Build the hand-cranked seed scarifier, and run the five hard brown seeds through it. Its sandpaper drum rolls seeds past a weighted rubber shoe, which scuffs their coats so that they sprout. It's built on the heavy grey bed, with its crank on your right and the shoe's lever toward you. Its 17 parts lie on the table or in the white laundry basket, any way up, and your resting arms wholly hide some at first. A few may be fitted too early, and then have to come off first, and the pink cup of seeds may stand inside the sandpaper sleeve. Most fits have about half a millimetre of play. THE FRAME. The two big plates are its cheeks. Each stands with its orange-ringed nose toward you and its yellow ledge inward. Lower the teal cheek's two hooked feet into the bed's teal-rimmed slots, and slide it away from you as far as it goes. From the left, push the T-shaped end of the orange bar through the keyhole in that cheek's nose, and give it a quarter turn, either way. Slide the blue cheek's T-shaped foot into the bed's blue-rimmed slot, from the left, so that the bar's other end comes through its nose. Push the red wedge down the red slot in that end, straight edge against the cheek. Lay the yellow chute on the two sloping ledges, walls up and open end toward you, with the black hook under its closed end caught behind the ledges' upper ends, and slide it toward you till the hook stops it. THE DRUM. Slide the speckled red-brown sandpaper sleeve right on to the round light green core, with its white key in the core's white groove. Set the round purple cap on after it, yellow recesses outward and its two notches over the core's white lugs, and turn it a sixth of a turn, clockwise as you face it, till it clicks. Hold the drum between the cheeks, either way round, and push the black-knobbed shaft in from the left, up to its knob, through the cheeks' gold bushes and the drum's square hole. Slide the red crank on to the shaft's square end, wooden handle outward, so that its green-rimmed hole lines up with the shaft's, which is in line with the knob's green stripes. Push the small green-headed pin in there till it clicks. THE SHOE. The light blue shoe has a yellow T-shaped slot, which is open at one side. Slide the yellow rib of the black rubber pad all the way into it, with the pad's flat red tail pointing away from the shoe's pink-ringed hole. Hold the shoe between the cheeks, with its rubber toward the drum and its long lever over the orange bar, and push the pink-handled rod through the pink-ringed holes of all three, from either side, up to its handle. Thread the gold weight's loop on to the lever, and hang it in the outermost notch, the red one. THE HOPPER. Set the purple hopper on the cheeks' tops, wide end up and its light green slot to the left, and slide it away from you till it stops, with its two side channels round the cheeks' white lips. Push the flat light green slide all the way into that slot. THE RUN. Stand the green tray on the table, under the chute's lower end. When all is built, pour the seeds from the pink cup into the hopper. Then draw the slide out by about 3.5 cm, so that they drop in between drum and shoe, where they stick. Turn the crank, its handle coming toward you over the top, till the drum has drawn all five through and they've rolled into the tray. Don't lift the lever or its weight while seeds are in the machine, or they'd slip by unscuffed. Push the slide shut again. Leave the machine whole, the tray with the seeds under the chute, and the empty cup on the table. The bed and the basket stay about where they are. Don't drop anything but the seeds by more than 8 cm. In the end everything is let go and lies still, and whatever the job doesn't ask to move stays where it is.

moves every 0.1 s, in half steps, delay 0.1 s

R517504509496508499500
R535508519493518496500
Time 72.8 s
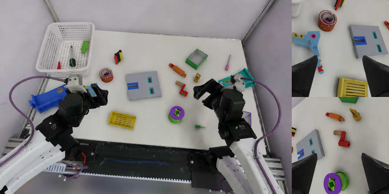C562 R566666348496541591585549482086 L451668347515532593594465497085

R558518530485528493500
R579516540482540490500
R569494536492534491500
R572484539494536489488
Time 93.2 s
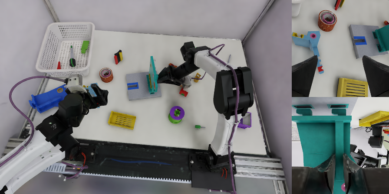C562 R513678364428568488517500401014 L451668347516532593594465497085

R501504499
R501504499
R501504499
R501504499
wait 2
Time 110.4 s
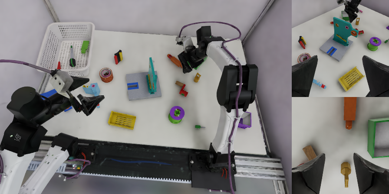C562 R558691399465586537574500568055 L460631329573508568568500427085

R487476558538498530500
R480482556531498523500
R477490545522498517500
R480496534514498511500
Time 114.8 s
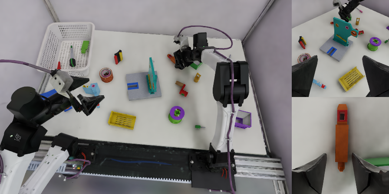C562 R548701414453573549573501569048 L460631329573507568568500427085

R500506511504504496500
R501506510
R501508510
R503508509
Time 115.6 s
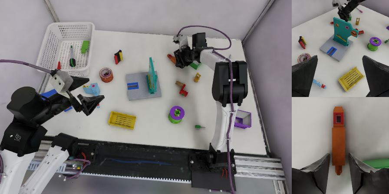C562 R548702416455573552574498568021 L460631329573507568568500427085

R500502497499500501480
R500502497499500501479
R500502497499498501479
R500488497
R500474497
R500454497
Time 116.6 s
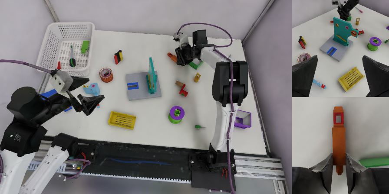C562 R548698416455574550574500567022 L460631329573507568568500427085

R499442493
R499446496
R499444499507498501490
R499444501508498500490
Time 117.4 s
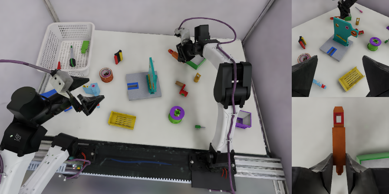C562 R548689416455572552574498567022 L460631329573507568568500427085

R497514497
R499516499
R500516497
R500516497
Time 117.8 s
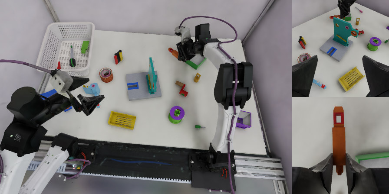C562 R548689416454572552574498568022 L460631329573507568568500427085

R500516497
R499516499
R500516497
R500516497
R501514499
R501514499
R500514497
R499512499
R499508499
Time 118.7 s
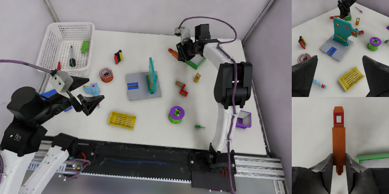C562 R548690415454573551573498568022 L460631329573507568568500427085

R500504500
hold
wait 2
R486486500506494500490
R473470498514486500490
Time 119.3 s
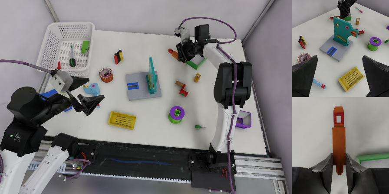C562 R548690415454573551573498568022 L460631329573507568568500427085

R453448495525476500490
R438422494534470500490
R445410498533474502490
R443378502542472503490
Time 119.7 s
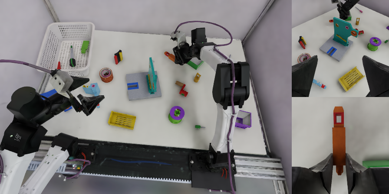C562 R541692413449571549565495576022 L460631329573507568568500427085

R445366504547472505490
R453382498542476503490
R449384494542474503490
R441386488544470502490
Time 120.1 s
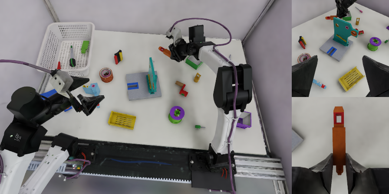C562 R534680413442562553556483581022 L460631329573507568568500427085

R451400490538474502490
R446392485541472502490
R445386484545470503490
R456398484538476505490
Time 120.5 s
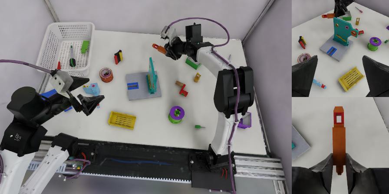C562 R526673411435555553545472585022 L460631329573507568568500427085

R449390480542474503490
R444386477545472503490
R455402480540476503490
R446396477542472503490
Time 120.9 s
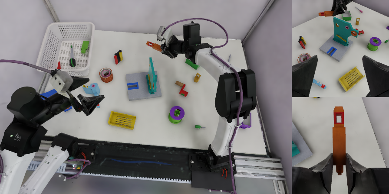C562 R518665408428547551534460585022 L460631329573507568568500427085

R445394475547470505490
R438394471549466505490
R430390465552462505490
R427386465555462505490
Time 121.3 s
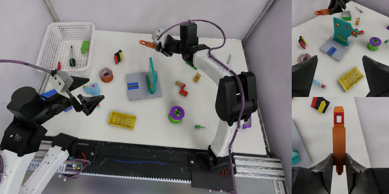C562 R509657405420538546522446581022 L460631329573507568568500427085

R430388465555462505490
R431392464557462506490 L504498524496502499500
R432394463557462506490 L508496548492504497500
R440398464554466506490 L512494575486508494476
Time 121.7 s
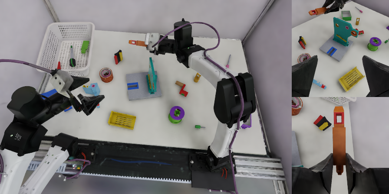C562 R498649401412529537508431572022 L460632331573509568569499427085

R447404466551470506490 L513488585486510491476
R454408470545474506490 L515472575493514487483
R461412471544476507490 L518452569499516484479
R462414473541478507490 L518434569504516484480
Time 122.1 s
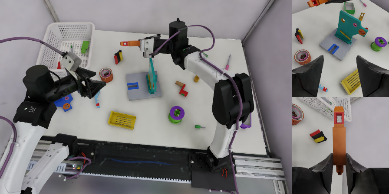C562 R490644396407522528499419559022 L461638346573518565568486428057

R463416474540480509490 L516430571504516484485
R468420476535482507490 L515438575502516484500
R470424479532484507490 L513446576500514486500
R476428481530486507490 L513448574499514487500
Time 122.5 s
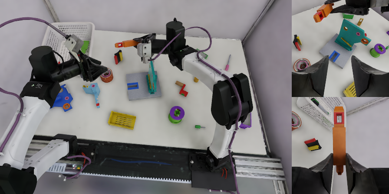C562 R485640392404518521495413548022 L463636360577519561564477426042

R478430483527488507490 L515446572499514487500
R480436486525490506490 L512444567499514487500
R482440487523492506490 L509450561499512487500
R486444491520494506490 L505456534502510490500
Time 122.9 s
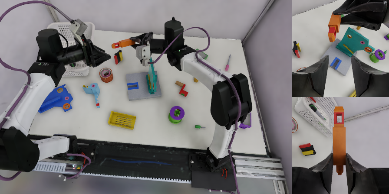C562 R482637390403515517493409541022 L465634373580519556559470425042

R492450494514496506490 L513460521504508493500
R496454499511498506490 L518460513507506493500
R497456500510500504490 L522458517507506493500
R497458500510500504490 L524464519506506494500
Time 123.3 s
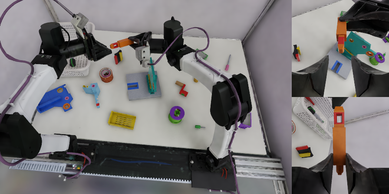C562 R482635389402514515493408538022 L466634377581518555558468425042

R497458500508502506490 L521464516506506494500
R497464500507502504490 L518464513507504496500
R499476499 L517464511507502496500
R501482499 L517464511509500497500
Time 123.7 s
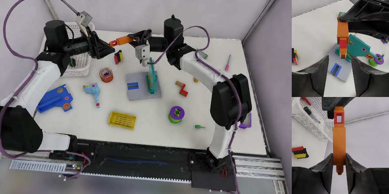C562 R481632390402512515494406535022 L469634379583518553556467424042

R503488500 L517464514509500497500
R504490501 L511464511507500499500
R504490501 L507464510507500499500
R504490501 L503464506506500497500
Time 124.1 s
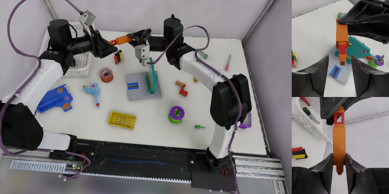C562 R481632390402511515495406535022 L471634380583518553556467424042

R503492500 L501468501506500497500
R503492500 L501468501506500497500
R501494499 L501468501506500497500
L501470501506500497500
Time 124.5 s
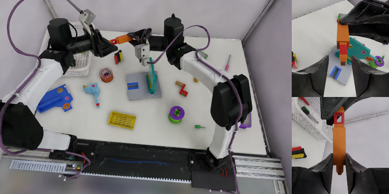C562 R481630390402511516495406534022 L471632381583517553556468424042

L500480500
L501492499
L500496497
L500496497
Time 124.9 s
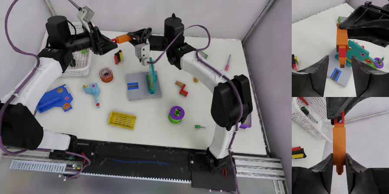C562 R481630390402511517495406534022 L471630381583515554556468423042

L500496497
L500496497
L500496497
L500496497
L500496497
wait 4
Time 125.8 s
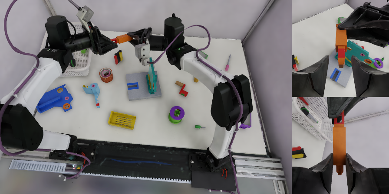C562 R481630390402511517495406534022 L471630381583515554556469423042

hold
hold
L511502506500500500488
L521504513500500500488
L530504519499500501492
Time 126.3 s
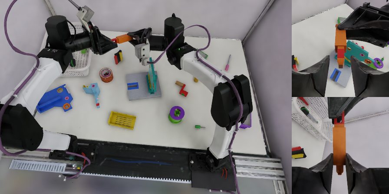C562 R481630390402511517495406534022 L472629380584514553555469422031

L529508527
L528512534
L528514534
R496502493 L532516530
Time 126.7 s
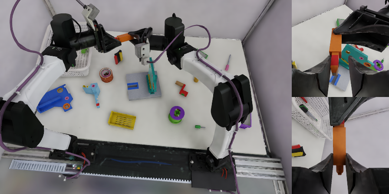C562 R482630392403511520496406534022 L476629383583515553555470422031

R492502486499492501490 L534516529
R485502481499490501490 L531516523
R482500479500488500490 L531516520
R479500476500488500490 L532516519
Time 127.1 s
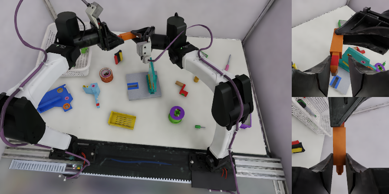C562 R484630394403512523497406534022 L478629385582515555557469424031

R479500476499486501490 L535516519
R476498473500486500490 L537516520
R475496471501484501490 L539516517
R472496469501484501490 L535514516
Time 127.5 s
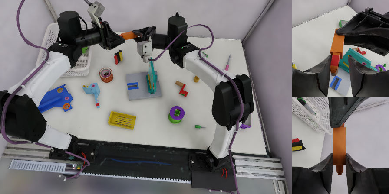C562 R486631395404512524497407536022 L479630387582516556558469425031

R469494466501482501490 L534512512
R468494464503482503490 L531512509503506500500
R466494463503482503490 L531510509503506500500
R466494463503482503490 L531510506503506500500
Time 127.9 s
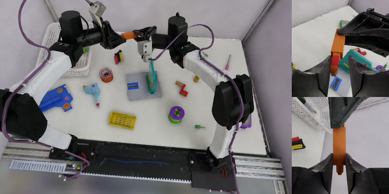C562 R486631395404513525497407536022 L479630388581516556558469425031

R466494463503480503490 L531510506503506500500
R466494463503480503490 L531510506501506499500
R466492463503480503490 L531510506501508499500
R465492461503480503490 L531510506501508499500
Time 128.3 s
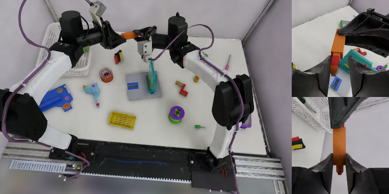C562 R486631395404513525497407536022 L479630388581516556558469425031

R465494461503480503490 L531510506501508499500
R465494461503480503490 L531510506501508499500
R465494461503480503490 L531510506501508499500
R465492461503480503490 L531510506501508499500
R465492461503480503490 L531510506501508499500
R465492461503480503490 L531510506501508499500
R466494463503480503490 L531510506501508499500
R465494461503480503490 L531510506501508499500
R465492461503480503490 L531510506501508499500
R465492461503480503490 L531510506501508499500
R465494461503480503490 L531510506501508499500
R465494461503480503490 L530510505501508499500
R465494461503480503490 L531510506501508499500
R465492461503480503490 L531510506501508499500
R465494461503480503490 L530510505501508499500
R465492461503480503490 L530510505501508499500
R465494461503480503490 L530510505501508499500
R465494461503480503490 L531510506501508499500
R465492461503480503490 L531510506501508499500
R465492461503480503490 L531510506501508499500
R465492461503480503490 L503506494500504500500
R465492461503480503490 L475500486499500501500
R465494461503480503490 L472500483
R466494463503480503490 L463498474
R478498472499484501490 L465504470
R490504482497488500490 L468512476
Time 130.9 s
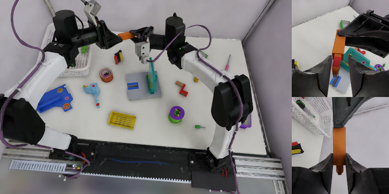C562 R482629392403510520497406533022 L475627384581516557559467426031

R499510490496494499490 L470514481
R541512522496512496490 L478526480497504508500
R590512560497532494490 L480542477493504515500
R618512575497542494490 L480552477489506520500
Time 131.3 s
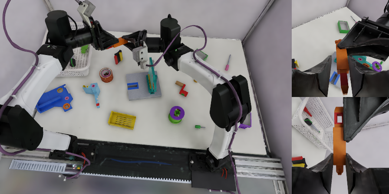C562 R477629384401510507493406534022 L473625381582515555557470423031

R610508572500542494490 L482550481489504517500
R596502540504536493490 L481554460484510524506
R576502506507530490490 L479552436483518531506
R558514476511528486490 L479550422481522535509
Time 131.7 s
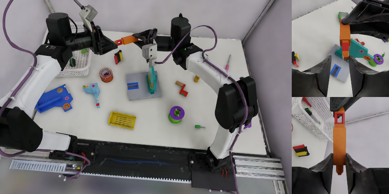C562 R487631386402512513494407536022 L471631377582525551556471422036

R541514462516526485490 L478548415483524537505
R527518456519526482490 L480550414481524535500
R524522485514528483490 L486546432483518525500
R526538492514530480490 L488544431483520525500
